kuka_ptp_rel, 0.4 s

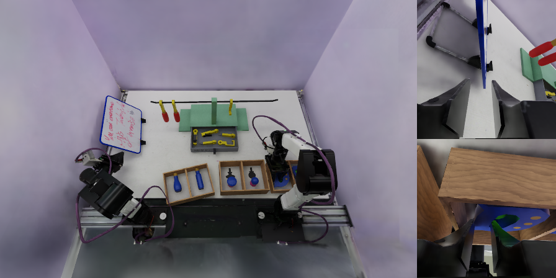R joints 0 92 51 -62 1 -7, 166 -311 33, -22 -2 -97, 13 -99 0, 22. L joints 57 80 9 58 54 -30, 265 444 102, 99 4 -13, 11 -76 64, 30. Camera -165 7 950, 52 1 -86, 0 -100 -1

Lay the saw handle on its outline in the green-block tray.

R: PTP_REL {A1 -0.06, A2 -0.08, A3 -0.10, A4 0.06, A5 0.02, A6 -0.07}
R: GRIP(0.0)
L: GRIP(30.0)
